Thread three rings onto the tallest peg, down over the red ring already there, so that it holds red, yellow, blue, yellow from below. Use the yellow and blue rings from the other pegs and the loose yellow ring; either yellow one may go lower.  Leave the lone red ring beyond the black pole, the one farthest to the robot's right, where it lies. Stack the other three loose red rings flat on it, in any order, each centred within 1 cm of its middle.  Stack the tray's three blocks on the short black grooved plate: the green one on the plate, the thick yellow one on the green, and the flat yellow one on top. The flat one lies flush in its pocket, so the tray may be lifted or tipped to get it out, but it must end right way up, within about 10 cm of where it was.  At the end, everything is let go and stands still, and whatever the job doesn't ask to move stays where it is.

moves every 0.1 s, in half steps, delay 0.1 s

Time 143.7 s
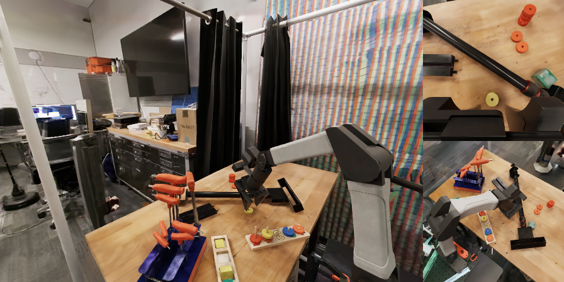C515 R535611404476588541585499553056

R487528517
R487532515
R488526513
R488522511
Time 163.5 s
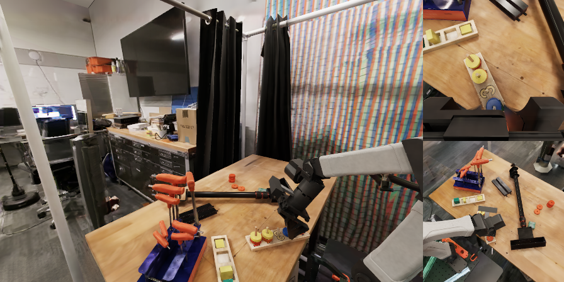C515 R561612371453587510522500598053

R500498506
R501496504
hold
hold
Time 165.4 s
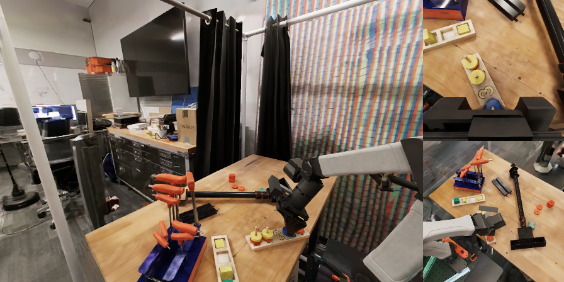C515 R561612372453588512522499598032

R499500496499500502492
R499488496
R501478496500500500490
R502464494
R502452494
R501438490
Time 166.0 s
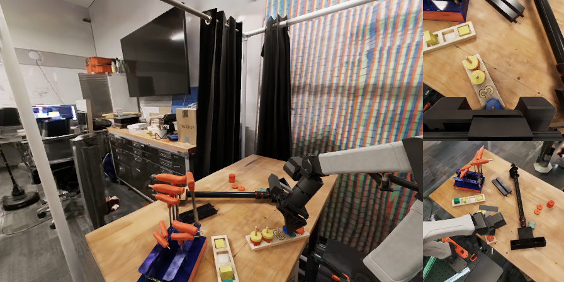C515 R560609373453588512522499598032

R501428488
R486426477502510509490
R472432467503518518490
R456444450505526526490
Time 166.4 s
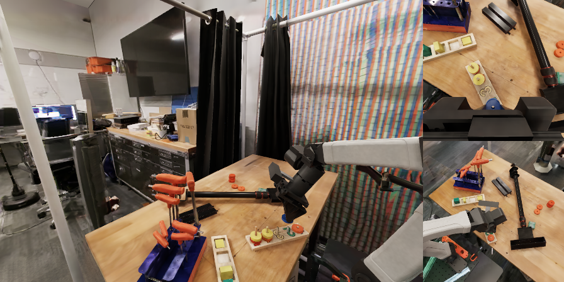C515 R559598373451585517525495597032

R442450446504532530490
R435468450503536534490
R438484464501536532490
R452494484501536525490
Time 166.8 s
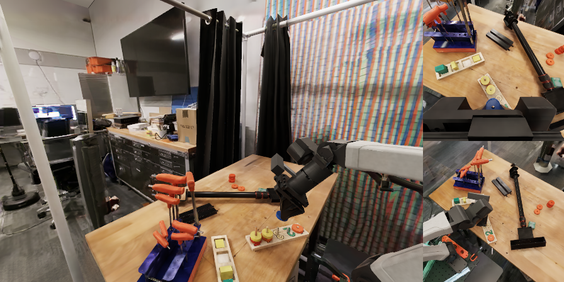C515 R549590363440576525534496594032

R461498497505534520490
R465500505507532519490
R469500506508530517490
R476500510506526514490
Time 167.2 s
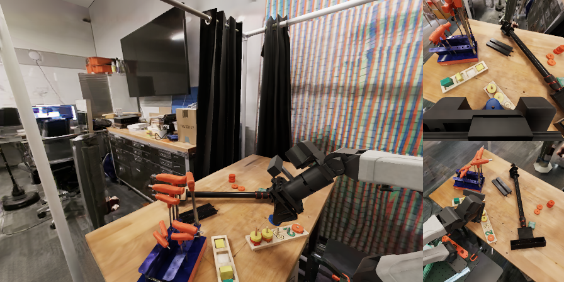C515 R542591359437571531544499590032

R480500513507524512490
R484502514507520512490
R485506510507518510490
R485506508507518510490
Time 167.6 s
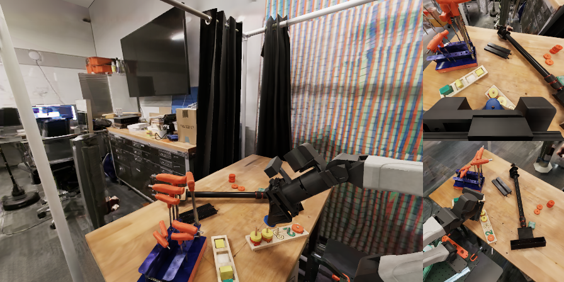C515 R539591359436568537550500587032

R485504508507516510490
R487504509507516510490
R492502512506514508490
R497500512505512505490
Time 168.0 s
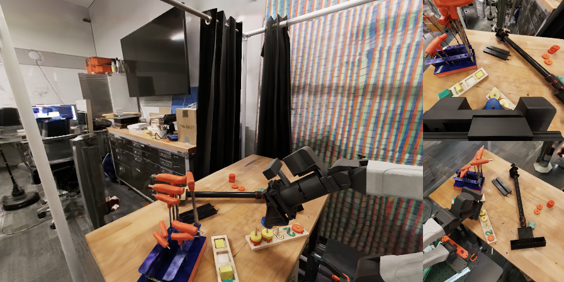C515 R537592359436565540553500585032

R499500512505510504490
R501502511505508504490
R500502508503506503490
R500502506503506503490
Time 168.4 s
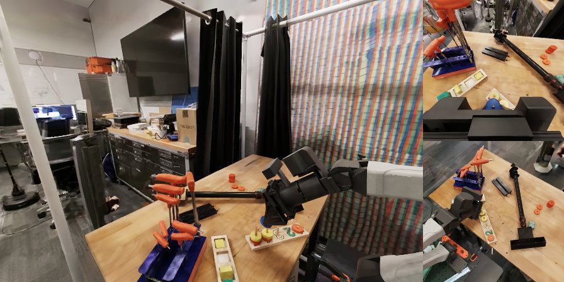C515 R537591359436564542555500584032

R501502504
R501502504
hold
hold
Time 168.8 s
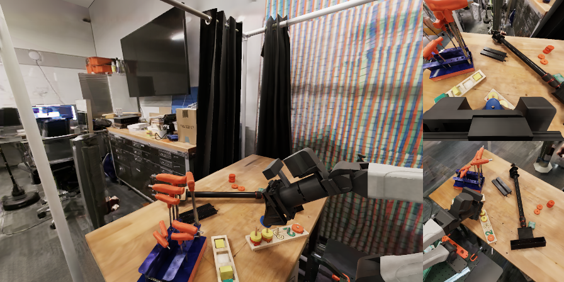C515 R537592360436563544557500582032

hold
hold
hold
R495510503
R490518507
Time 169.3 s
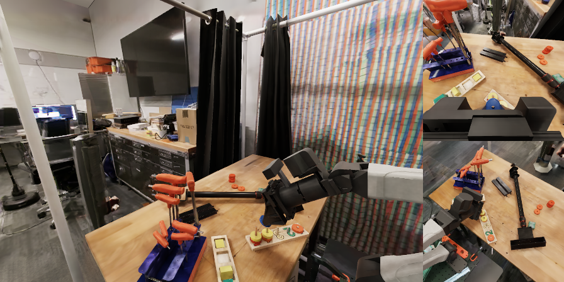C515 R537592361436563544557500582032

R485522510
R483522510
R483520510
R485518510
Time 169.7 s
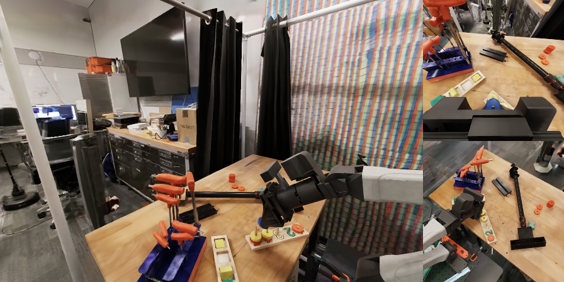C515 R535594361436563544557500582032

R487518511
R487518511
R488516507
R491512504
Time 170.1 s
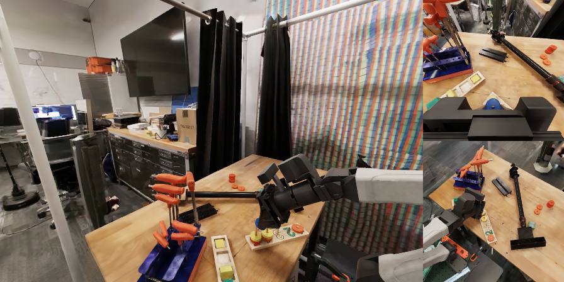C515 R534596363436562545557500582032

R495510503
R497508503
R498510501
R499510502
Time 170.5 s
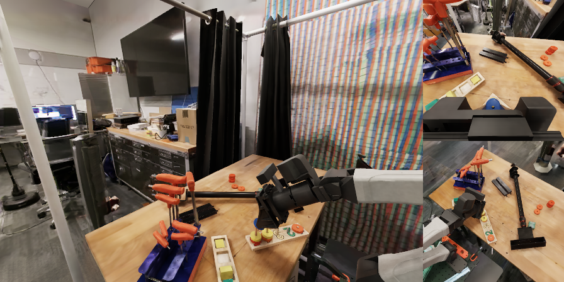C515 R533596363435562545557499582032

R500508500
R500504500
hold
hold
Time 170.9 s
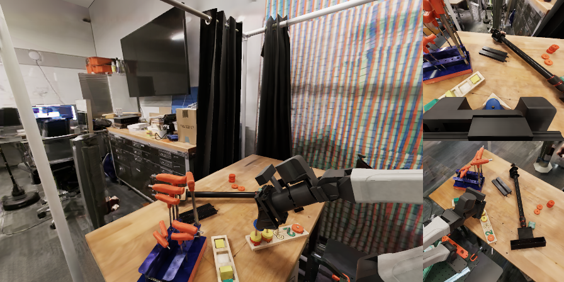C515 R533597363436563544557500582032

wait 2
R498502501498502499490
R495506503496502501490
R495508505
R493504504498502501490
R490504506497502503490
R490504506
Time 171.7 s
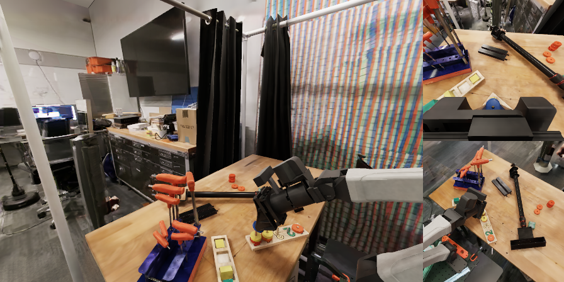C515 R532599363437565543558501582032

R492506506498502501490
R493508502496502501490
R498506501
hold
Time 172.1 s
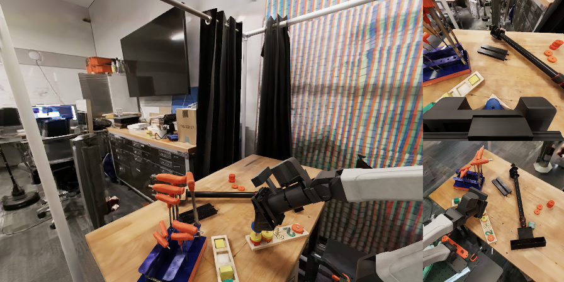C515 R531600364438565543558502581032

hold
hold
R498500499497498495508
R500500500496498491500
R500502500495498488500
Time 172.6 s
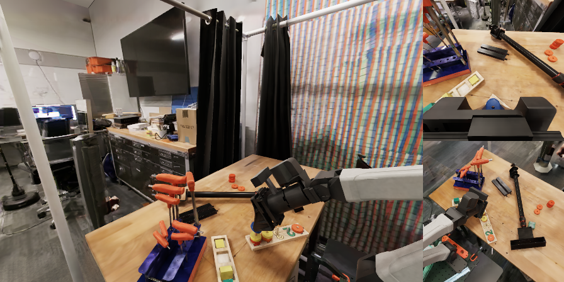C515 R531600365438566543559503581033

R502502499494496486508
R505502495493496481500
R508502492493496479500
R509504490491494479500
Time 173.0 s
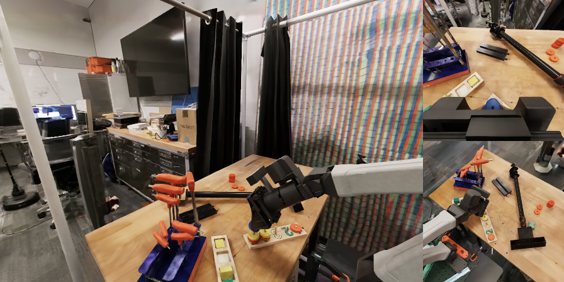C515 R530600366440568541559502581033

R511504491492494477500
R511504491490494476500
R513506491489494474500
R513506489487494473500
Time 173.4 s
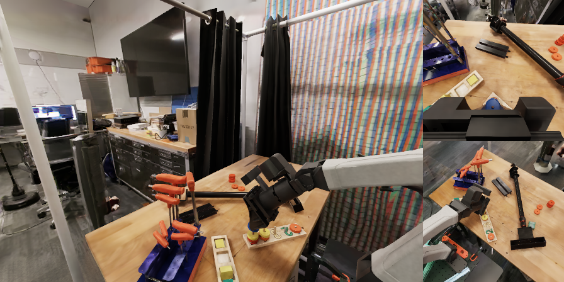C515 R529601366445574538559502581033

R515508490487494473500
R515512490490494476500
R516514488491494479500
R516516488493494481500
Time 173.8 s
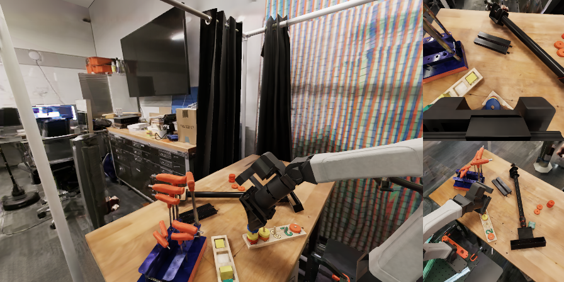C515 R529603366452581533558502581033

R513514491494496484500
R509508496497496487500
R507504498499496489500
R507498498499496489500
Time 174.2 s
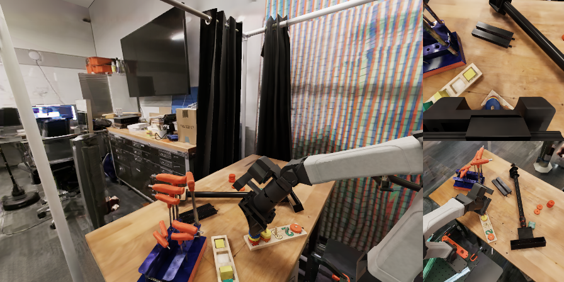C515 R530607365456584530558501581034

R507494498500496492500
R507492498500496492500
R507492498500496494500
R507492498500496494500
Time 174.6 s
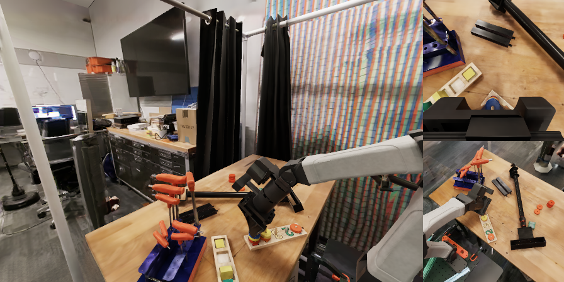C515 R529607365456585530558501581034

R507492498500494494500
R507494498502496494500
R505496497
R504498499
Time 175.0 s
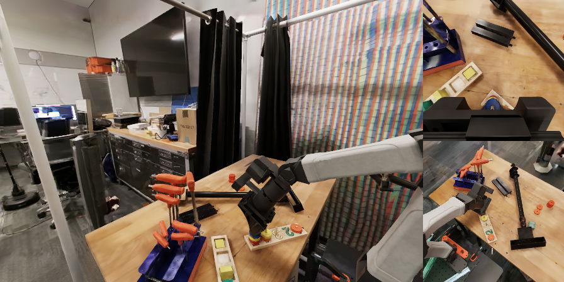C515 R530606365458586530557500582034

hold
hold
hold
hold
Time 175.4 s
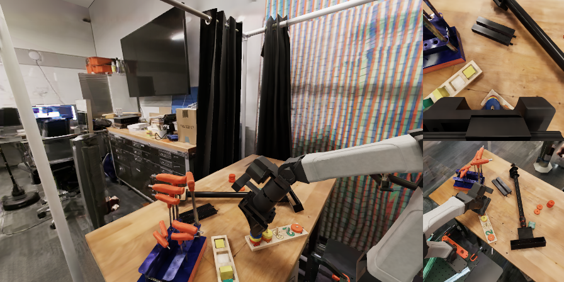C515 R530606365459586529556499583034

R499498502499500502521
R499498502499500502521
R498498501499500502512
R496496499
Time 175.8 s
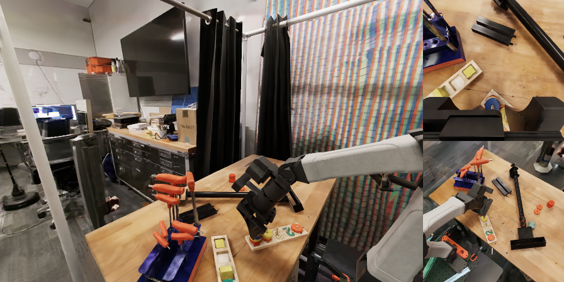C515 R531606365459586529556499583054

R498476499
R501458498500500500500
R502448494500496500500
R507452491498494499500
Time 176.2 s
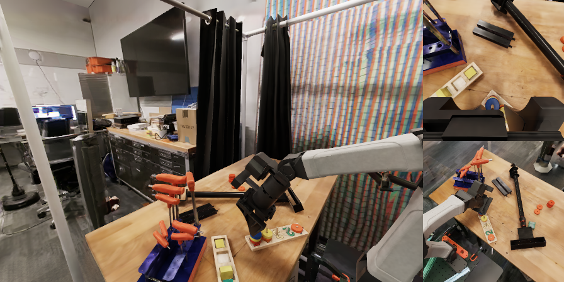C515 R529601366458586530556499583054

R524470482497482497500
R536482475497470497500
R545486480497458497500
R546484484496452499500
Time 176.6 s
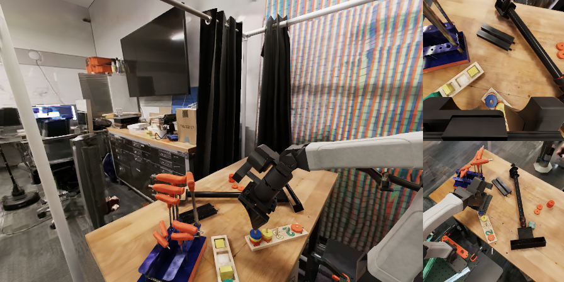C515 R532597365458587527550497587054

R542486491496446499500
R533484493496446501500
R521484493496456505500
R515490492496460505500
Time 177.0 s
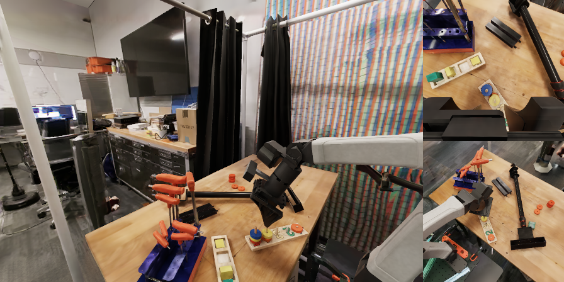C515 R540595366456588518531497595054

R513498491495464503500
R512500495495468503500
R507502496495474503500
R505506495495476503500
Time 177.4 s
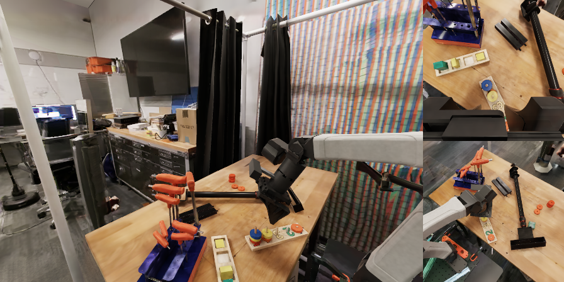C515 R543594367453588511515496599054

R507510496495476503500
R505510497495480503500
R502508499495484505500
R499508496495486505500
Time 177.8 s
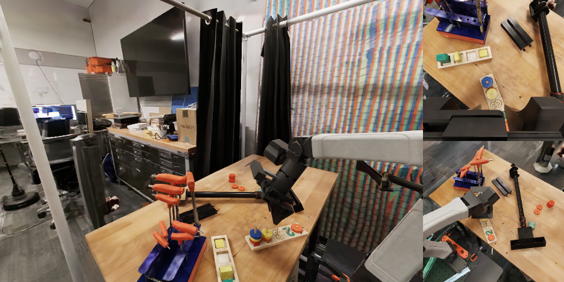C515 R545595367454588506507497600054

R497506495495490505500
R495504495495492505500
R493502494495496505500
R493502496495498505500
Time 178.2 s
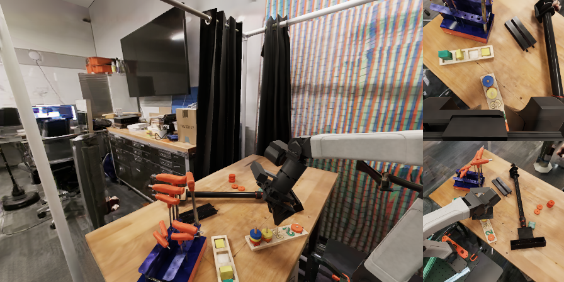C515 R546595367453588504503497600054

R495502496495498505500
R495502496495498505500
R495502496
R497500497
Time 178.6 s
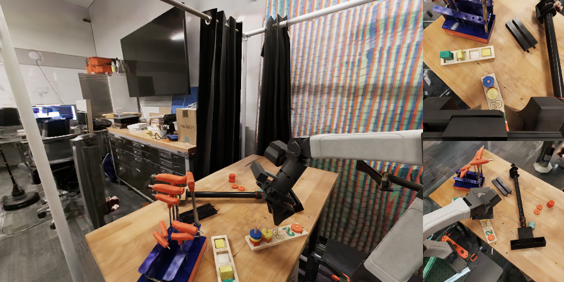C515 R545595367452588502502499600054

hold
hold
hold
hold
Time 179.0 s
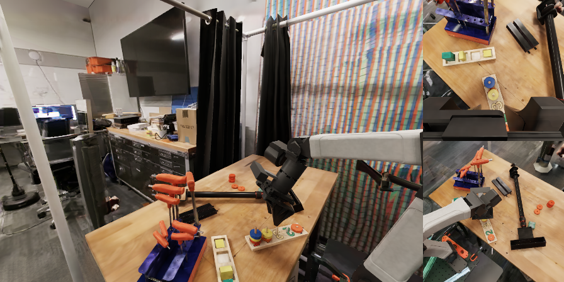C515 R545595367451587501502500600054

R494520500
R485538500
R485538500
R485546502
R482546503
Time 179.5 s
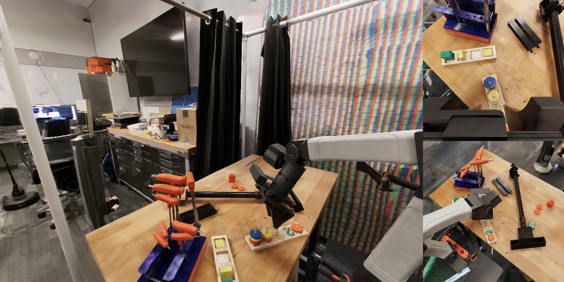C515 R545599366452588499501501600054

R480544505506502502500
R482542505
R483536510506504502500
R485534510506506502500
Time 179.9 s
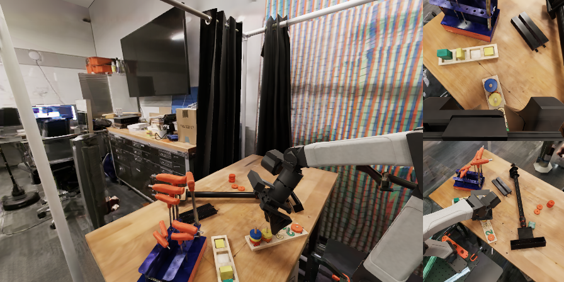C515 R543603366452588499500501600054

R487530509504506499500
R490530507504504499500
R490530507504504499500
R492532506504504499500
